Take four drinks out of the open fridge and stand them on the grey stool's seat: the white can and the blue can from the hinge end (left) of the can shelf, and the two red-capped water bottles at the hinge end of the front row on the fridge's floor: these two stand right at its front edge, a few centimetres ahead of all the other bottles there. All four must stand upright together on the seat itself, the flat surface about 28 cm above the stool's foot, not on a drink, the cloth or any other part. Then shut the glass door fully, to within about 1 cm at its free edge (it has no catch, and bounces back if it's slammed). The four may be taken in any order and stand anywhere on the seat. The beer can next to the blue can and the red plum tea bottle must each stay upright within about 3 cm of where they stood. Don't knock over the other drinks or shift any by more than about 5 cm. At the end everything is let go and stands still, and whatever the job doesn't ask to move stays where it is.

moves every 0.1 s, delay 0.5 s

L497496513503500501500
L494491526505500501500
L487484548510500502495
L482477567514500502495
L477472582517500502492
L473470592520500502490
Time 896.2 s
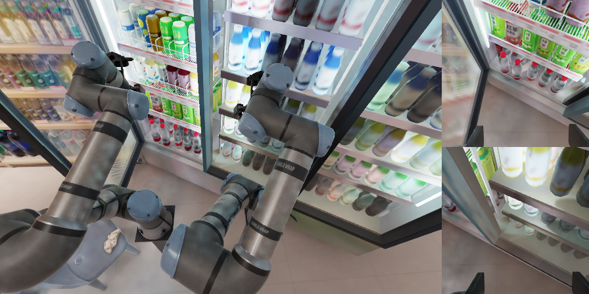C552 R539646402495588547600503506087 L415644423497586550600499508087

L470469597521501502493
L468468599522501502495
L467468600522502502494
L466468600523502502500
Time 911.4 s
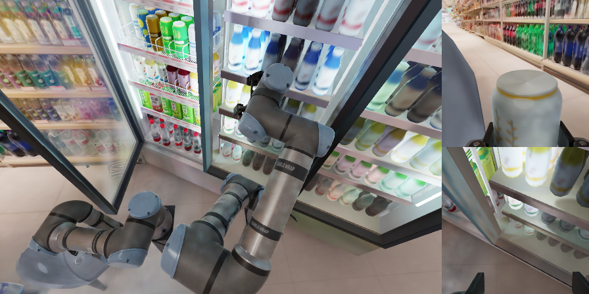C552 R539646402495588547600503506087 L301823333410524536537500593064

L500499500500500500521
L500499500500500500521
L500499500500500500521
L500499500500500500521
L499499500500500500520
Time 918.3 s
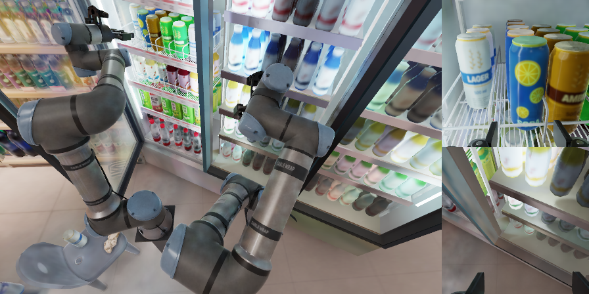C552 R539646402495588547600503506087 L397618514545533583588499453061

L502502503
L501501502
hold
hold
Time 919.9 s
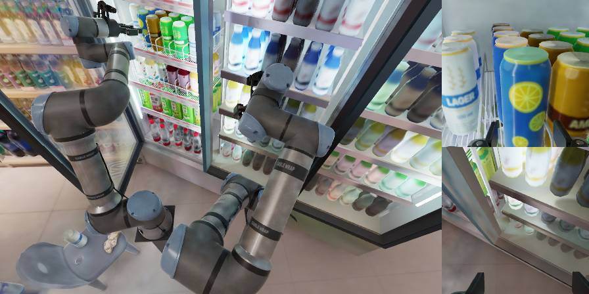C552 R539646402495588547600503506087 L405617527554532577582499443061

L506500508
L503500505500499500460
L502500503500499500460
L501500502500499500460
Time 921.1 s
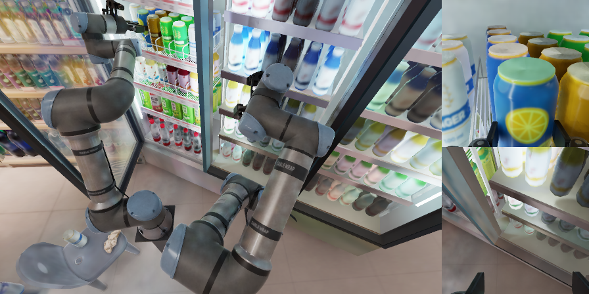C552 R539646402495588547600503506087 L410617535555532577581500441059

L495462493
L495458492
L495457491
L496467493
L497477494
L498485496
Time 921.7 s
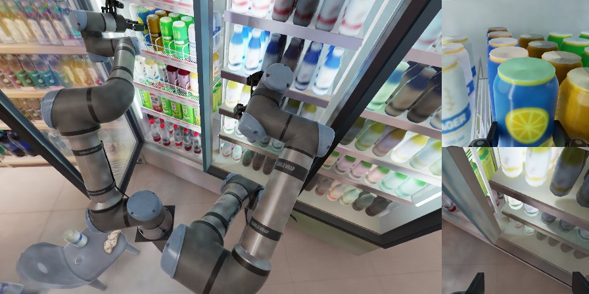C552 R539646402495588547600503506087 L410615535555533577581499442059

L499491497
L499493497
L500495497
L500496497
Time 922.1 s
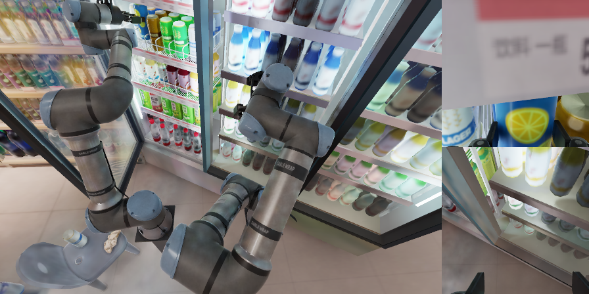C552 R539646402495588547600503506087 L409606533555533577581499442059

L500497498
hold
hold
hold
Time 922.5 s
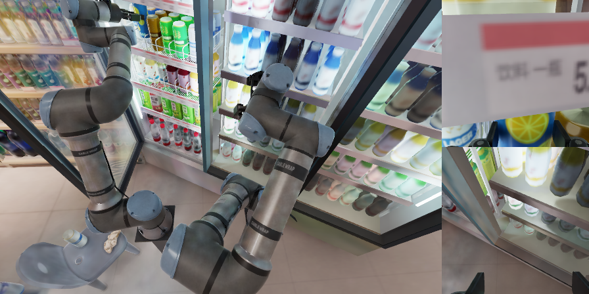C552 R539646402495588547600503506087 L409605533555533577581499442059

hold
hold
hold
hold
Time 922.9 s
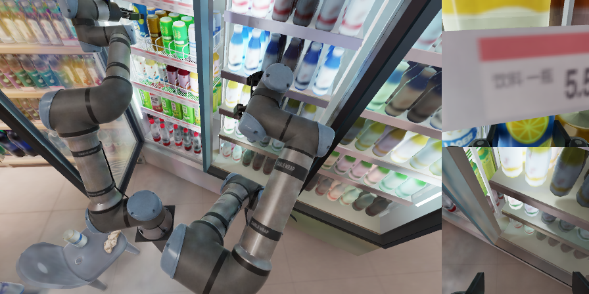C552 R539646402495588547600503506087 L409603532555532577581500441059

hold
L491500488
L482500476
L474500461500498500490
L469498449500496500490
L472499435500488500490
L476499425500481500490
L481500417500475500490
L484501412500471500490
L484507409500473500490
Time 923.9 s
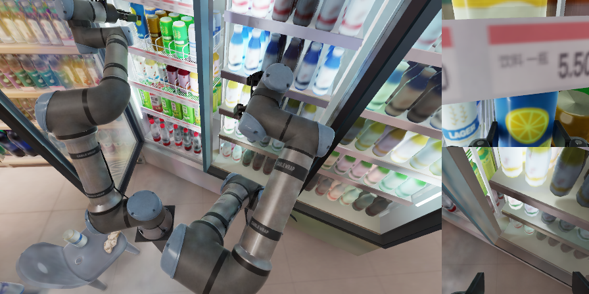C552 R539646402495588547600503506087 L406604529555533577581500442059

L483512407500476500490
L480523402500481500490
L478532398500486500490
L476541395500490500490
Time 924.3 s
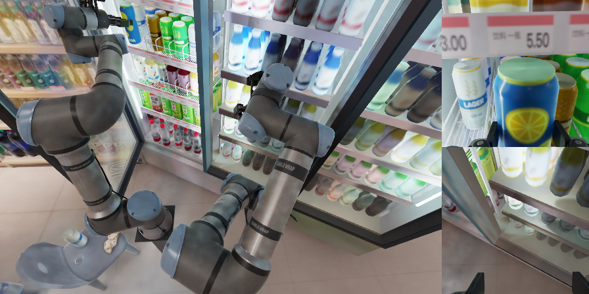C552 R539646402495588547600503506087 L399603511544533583588500453059

L477548394500494500490
L479554393500495499490
L481557394501497500490
L483560394501497500490
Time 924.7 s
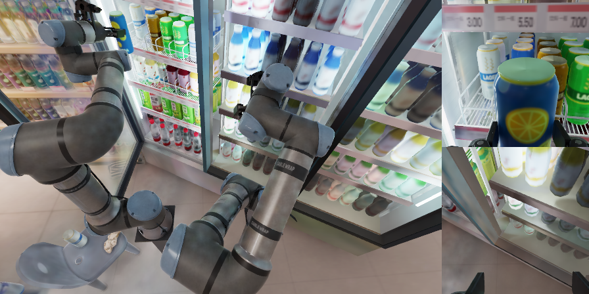C552 R539646402495588547600503506087 L395606489526533591596500472059

L484561395502497500490
L484562395503496500490
L483562395504495499490
L483559395506493499490
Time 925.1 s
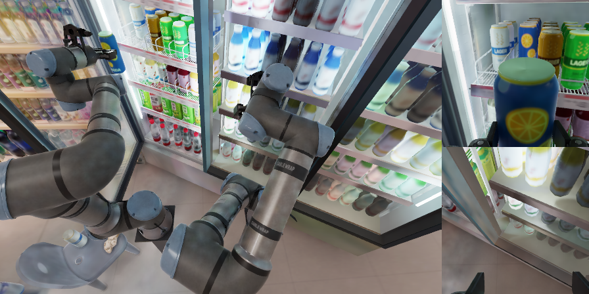C552 R539646402495588547600503506087 L390615466521533592598500478059

L482556394508491499490
L483547393511487499490
L484540393513483499490
L484530389515477500490
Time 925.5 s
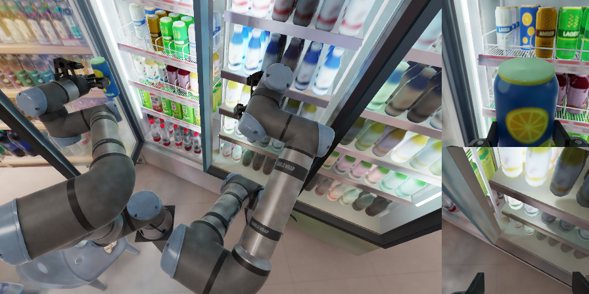C552 R539646402495588547600503506087 L385632438518532593598500481059

L484523386517471500490
L481518388515468501490
L479516391513466502490
L473517397508465501490
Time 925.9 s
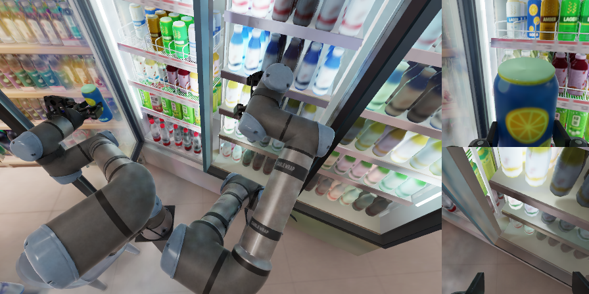C552 R539646402495588547600503506087 L380645412511525596599500489059

L467520402504465501490
L459526407499466499490
L452532409496466497490
L446540415493468496490
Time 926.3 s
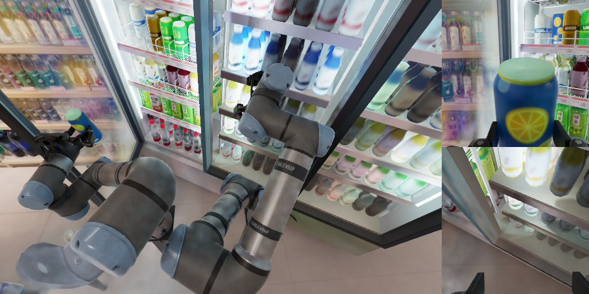C552 R539646402495588547600503506087 L375651385489512599599500511059

L442547419491469494490
L440556428491472493490
L439563435491474492490
L438573444491476492490
